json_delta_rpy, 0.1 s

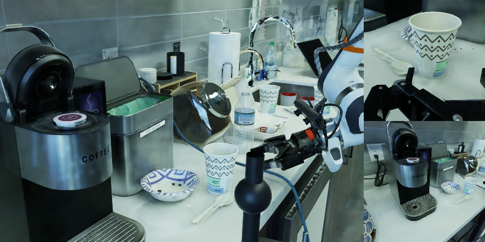R 552 -7 77, 73 61 -31, 64 -77 -1, 88. Camera 165 862 486, 55 -77 -31, -81 -58 0

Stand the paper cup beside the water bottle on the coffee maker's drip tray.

{}
